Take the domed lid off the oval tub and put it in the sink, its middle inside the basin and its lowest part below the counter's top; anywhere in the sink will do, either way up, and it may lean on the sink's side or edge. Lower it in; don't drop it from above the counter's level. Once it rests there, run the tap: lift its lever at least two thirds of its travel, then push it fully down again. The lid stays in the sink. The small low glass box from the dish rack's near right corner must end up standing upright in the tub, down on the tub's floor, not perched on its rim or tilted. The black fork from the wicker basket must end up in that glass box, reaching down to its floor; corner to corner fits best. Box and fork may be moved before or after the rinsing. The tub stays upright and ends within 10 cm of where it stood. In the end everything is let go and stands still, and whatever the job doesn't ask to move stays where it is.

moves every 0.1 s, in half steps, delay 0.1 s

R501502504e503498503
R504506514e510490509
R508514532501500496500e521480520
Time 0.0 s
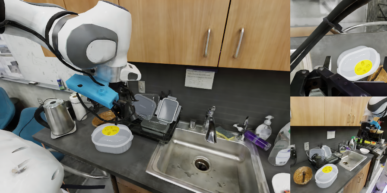C528 R461577352474596510413472541088e413494247

R513524555503500492500e535468535
R515536576505500491500e548456554
R515548595504500489500e560446573
R512558609504500489500e567440592
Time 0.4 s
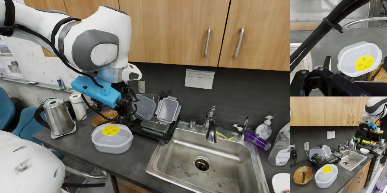C528 R463582362479597513411476539088e418489253

R508568623504500487500e570436612
R501576631505500485500e571438631
R495584637507500485500e567442648
R488590639508498484500e560450663
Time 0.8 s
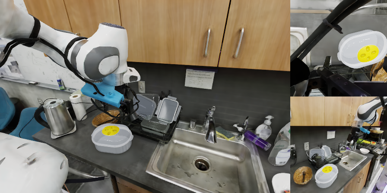C528 R463593379487598517409482536088e427482268

R481596639508496482500e552460675
R474600637510496482500e542472685
R463604631510494482500e530484689
R455606622513494481500e515498690
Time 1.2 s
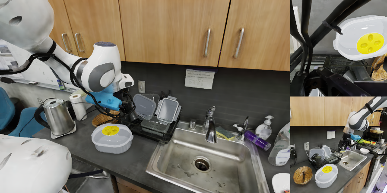C528 R458607397496597523406489531088e432478290

R450606612515492482500e502510686
R446602600514492484500e490522678
R444598587516492484500e481532664
R443590576515492486500e476538650
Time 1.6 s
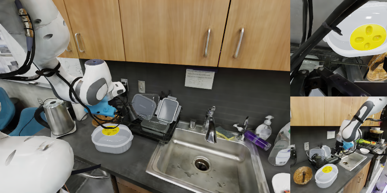C528 R450619408502596529403495526088e432479310

R447580565515492488500e471542634
R455568555514492490500e467542613
R464556545513494492500e469540593
R475542536511494491500e474534572
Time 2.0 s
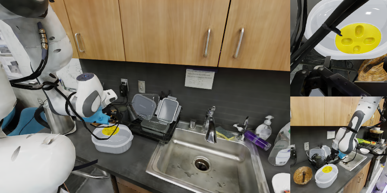C528 R440631415506593536402498521088e428484327

R487528527509494492500e479524550
R498514520506496494500e486516529
R504502518
R505496516
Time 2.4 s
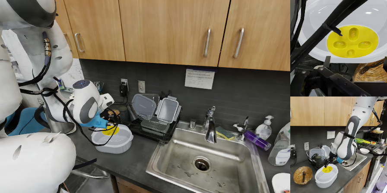C528 R438634416507592538402500519088e426487333

R506494515
R504494514
R503496509
R502500507
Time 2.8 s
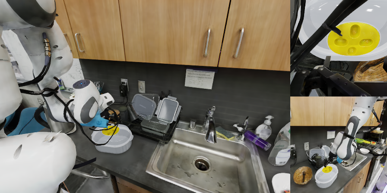C528 R439634417508592539402500519088e426487333

hold
hold
hold
hold
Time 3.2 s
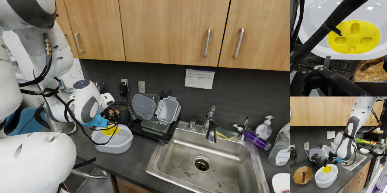C528 R439634418508592539402500519088e426487334

hold
hold
hold
R500510500499500502480
R500522500499500502480
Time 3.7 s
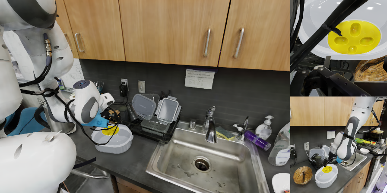C528 R439634418508592539402500519085e426488334

R502534501500500500464
R504542501500500500473
R502544501500500500480
R501540503499500502489
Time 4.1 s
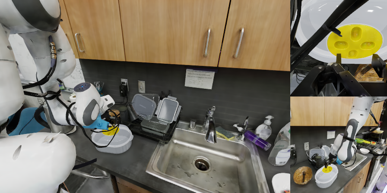C528 R439638417508592539402500519047e426490338

R501534504
R503522505
R503518505
R501516503
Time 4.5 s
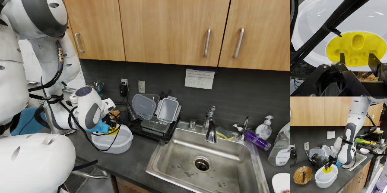C528 R439643418508592539402500519045e427493342

R499518502
R499518502
R499514502
R499510502
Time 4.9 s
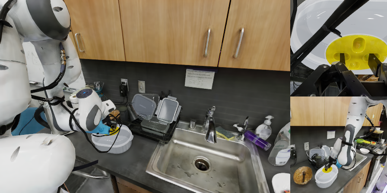C528 R439645418508592539402500519045e427494344

R499506502
hold
R500502500499500502460
R500502500499500502460
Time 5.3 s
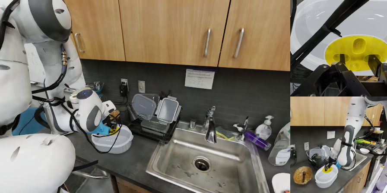C528 R439646418508592539402500519042e427495345

R503502499500500500460
R501502496498500499467
R500504494498500499475
R500504494498500499476
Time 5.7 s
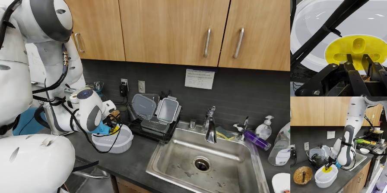C528 R439645419507591540402500519024e428495345

R500504494498500499476
R500504494
R500504494
R500504494
R500504494
R500504494
R500504494
R500504494
R500504494
R500484494
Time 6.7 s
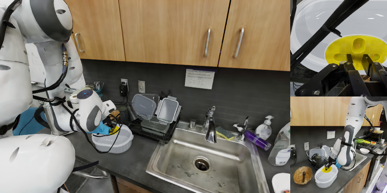C528 R439645419507591540402500519024e428495345

R500464494
R496442482
R492420472
R516414459500504500490
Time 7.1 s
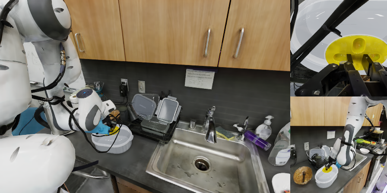C528 R439643416508593537402501520024e427492341

R540414454504508501490
R550424458504508501490
R568438459506512502490
R578450462506512502490
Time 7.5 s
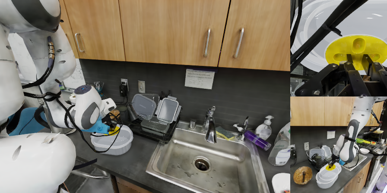C528 R444638409510593535403501524024e428488335

R586458463506514502490
R571460475506510502490
R569460476508512501490
R571460477508512501490
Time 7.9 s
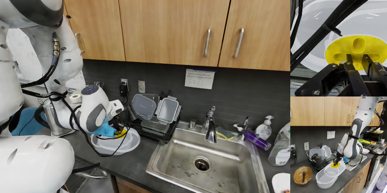C528 R456638402512594533405501531024e433486331

R578462473508514501490
R567460482508512501490
R572460480510514501490
R572460480510516501490
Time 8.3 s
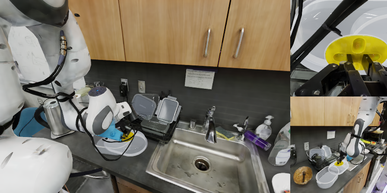C528 R467638396514594531407502536024e438485329

R580462474510518501490
R570462481510516501490
R572462480510516501490
R575462478510516501490
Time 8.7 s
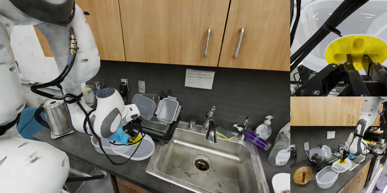C528 R477638390516594530410502543024e443485327

R583462473509518499490
R571462481509516499490
R573464482509516499490
R577466483509516499490
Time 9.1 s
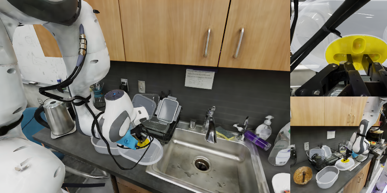C528 R487638384517594528413501549024e448485324

R591466480509518499490
R580468488509514499490
R583476490507514498490
R587484491507514498490
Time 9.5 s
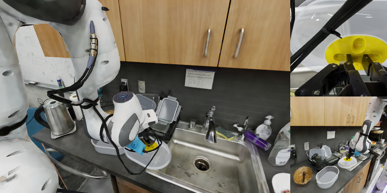C528 R498637378519594528416501555024e453485321

R594492489505516497490
R582494495505512497490
R585502497505512497490
R589508500504510499490
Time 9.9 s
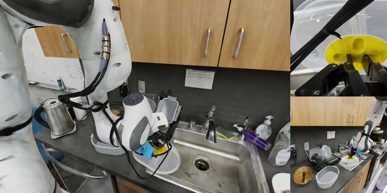C528 R508639373521594527420501560024e459487319

R600512497505512497490
R589508500505510497490
R593512499505510497490
R592514501507510498490
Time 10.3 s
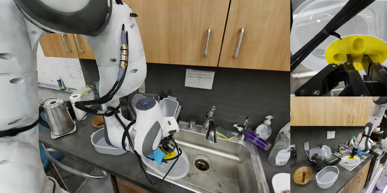C528 R519643370522594526423501563024e466491319

R604516498507510498490
R590510500505508497490
R596514504505508497490
R598518509506508496490
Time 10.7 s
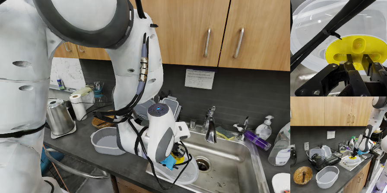C528 R529647367522594525425500566024e475496318

R606520512506510496490
R590516513504508495490
R586520533503506497490
R584522551503504497490
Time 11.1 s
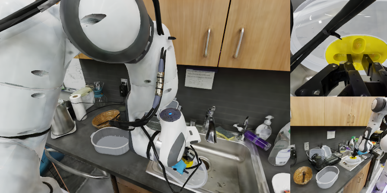C528 R539652367523594524428500569024e482501318

R587524567506502496490
R577516559506504496490
R570530557506504496490
R563544552504504495490
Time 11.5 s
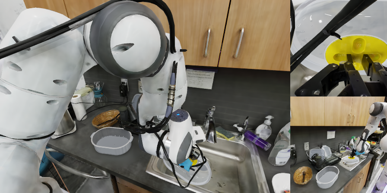C528 R547659375523594525427499568024e488510321

R561556556504504495490
R553544549504504495490
R548554539502504494490
R542562526502504494490
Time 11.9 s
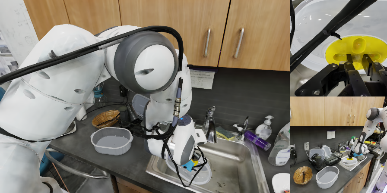C528 R550669379522594525427499569024e493519325

R538572519503504492490
R538556519504504493490
R538550519505504491490
R540540520508502490490
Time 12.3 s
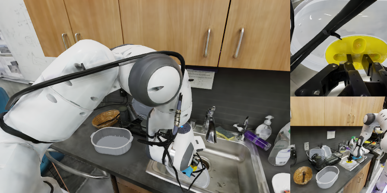C528 R549681379521595524428498569024e496528329

R542530520506502489490
R540524520506502489490
R537510521506502489490
R537504521506502489490
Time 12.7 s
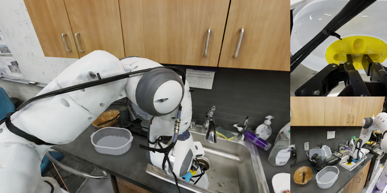C528 R550688379521595523428499570024e497534332

R537498521508502490490
R536496518508500490490
R537496516505500491490
R534500513505500491490
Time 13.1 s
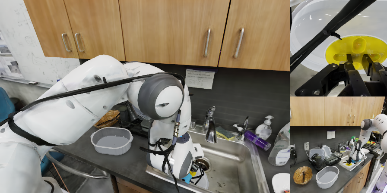C528 R550690380522594524428499570024e498537332

R532504513504500493490
R530504512504500493490
R528504509503500492490
R525502508503500492490
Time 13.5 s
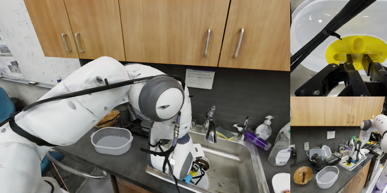C528 R551691381522594525428499570024e498538333

R525500508502502494490
R523500508502502494490
R525498508502502494490
R521498507502502494490
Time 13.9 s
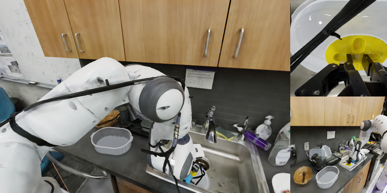C528 R553691381524594525428499569024e498539333

R517496506
R511494506
R505494504
R502494501
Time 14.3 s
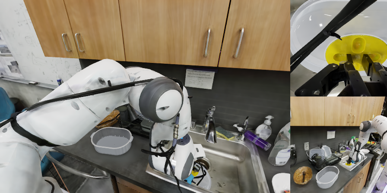C528 R554692382525593526429500570024e498540334

R500494500
R500494500
R500494500
R498494499
R498494499
R498494499
R498494499
R498494499
R498494499
R498494499
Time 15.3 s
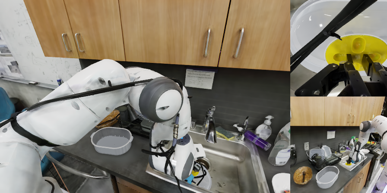C528 R555691382526593526429500570024e498541334

R496494499500498500522
R496494499500498500522
R496494499500498500522
R497496497499498502514
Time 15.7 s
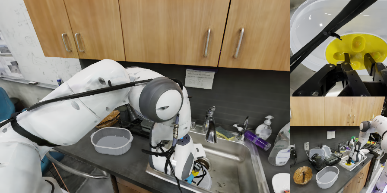C528 R555691382526593526429500570040e498540334

R495498496499498502505
R497498497
R497500497
hold
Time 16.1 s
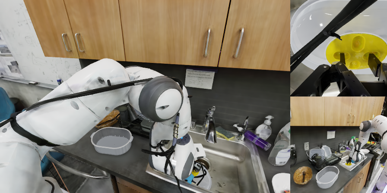C528 R555691382526593526429500570045e498540334

hold
R496460494496496499500
R492420491495494496500
R485386487489482488500
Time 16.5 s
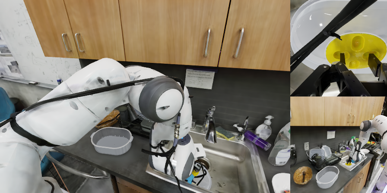C528 R554686382526593527427500569045e496534334

R479368480485470480500
R472364476481462475500
R466366480480458470500
R465370484481458468500
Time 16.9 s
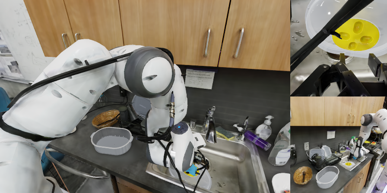C528 R552668379532592525417514554045e486520337

R468372489483458469500
R478374497483458469500
R487376502483456469500
R499378510483456467500
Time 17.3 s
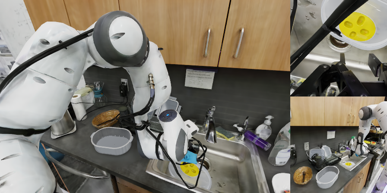C528 R549653378538589524411529535045e474510340

R505380516485456468500
R513382525485456468500
R518384533485454468500
R525384540486454466500
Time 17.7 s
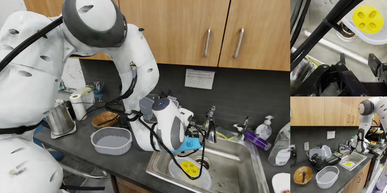C528 R549638380546585526411544513045e464501341

R526384542486454466500
R531388546486454466500
R534392551485454468500
R543398556484452465500
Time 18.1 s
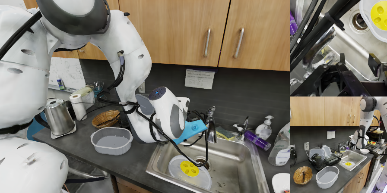C528 R552624385551581529418556490045e457497339

R553402562484452465500
R565410570485452463500e503500499
R575418578485452463500
R584430583487454464500
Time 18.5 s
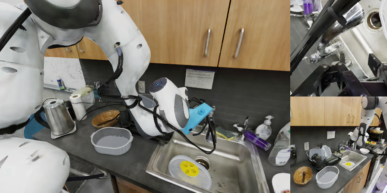C528 R559612392556575535434566465045e456495337

R590440585486454466500
R577458572490464472500
R582474571492466474500
R579486574492468474500
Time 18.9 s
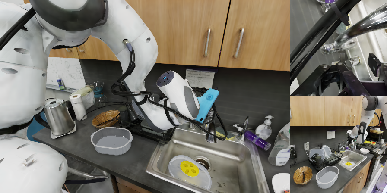C528 R568606398558571540448570450045e461497337

R575490578493468477500
R565494572496474480500e551550525
R558496568497476482500
R549496562497478484500
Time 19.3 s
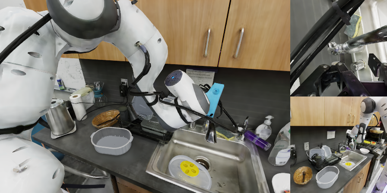C528 R574605403558569543458571443045e465500338

R546494557499480485500
R541494556500482487500
R536494552499484489500
R534496549499484489500
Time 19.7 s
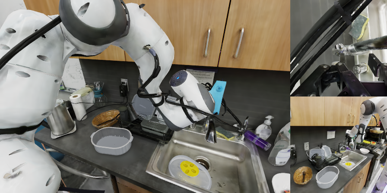C528 R578605406558568545465571439045e469502338

R532496549499486489500
R531498546501486490500
R527500547501488492500
R522500543503490492500e523524508
